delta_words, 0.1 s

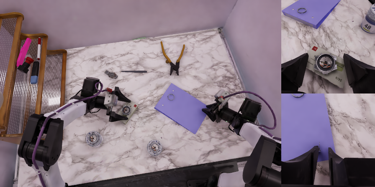R 301 857 285, -62 46 64, 72 0 70, 21. L -75 833 273, 97 20 -11, -11 -1 -99, 78. Camera 891, -1 92 39, 100 1 0

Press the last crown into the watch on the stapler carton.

R left 6 down 9 near 7 tipnear 1 close 1 L right 1 down 8 away 1 tipaway 1 tipleft 1 open 1
